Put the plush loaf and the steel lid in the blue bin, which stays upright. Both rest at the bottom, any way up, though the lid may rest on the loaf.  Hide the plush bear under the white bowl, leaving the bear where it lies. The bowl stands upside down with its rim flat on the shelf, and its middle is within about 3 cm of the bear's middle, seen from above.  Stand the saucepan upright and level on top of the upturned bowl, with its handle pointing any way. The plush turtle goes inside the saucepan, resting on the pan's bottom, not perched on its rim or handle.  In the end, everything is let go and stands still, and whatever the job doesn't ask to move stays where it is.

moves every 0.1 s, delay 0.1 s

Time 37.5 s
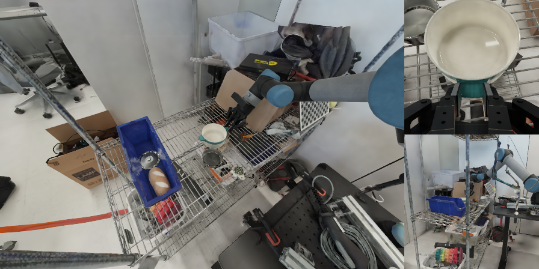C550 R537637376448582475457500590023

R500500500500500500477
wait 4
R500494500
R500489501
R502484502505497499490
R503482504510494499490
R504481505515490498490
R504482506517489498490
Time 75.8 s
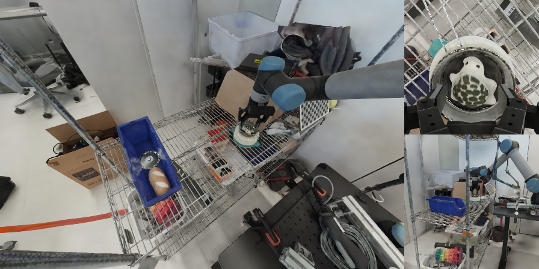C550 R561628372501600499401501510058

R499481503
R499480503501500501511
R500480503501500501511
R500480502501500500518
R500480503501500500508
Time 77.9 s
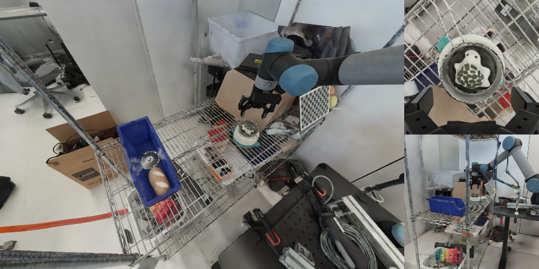C550 R561615372500600500401500510085

hold
hold
hold
hold
hold
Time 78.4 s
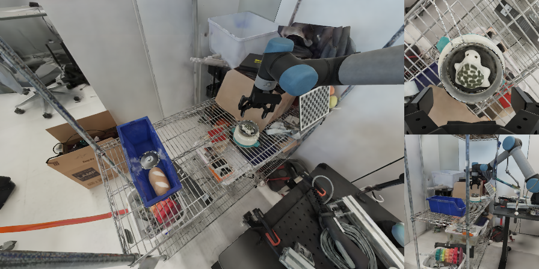C550 R561615372500600500401500510085

hold
hold
hold
hold
hold
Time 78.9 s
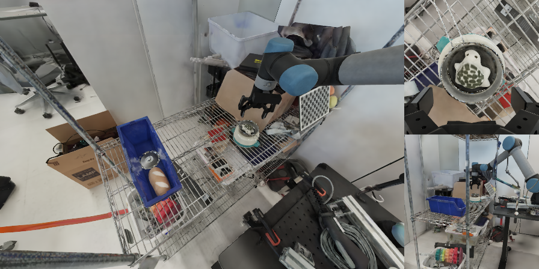C550 R561615372500600500401500510085

done
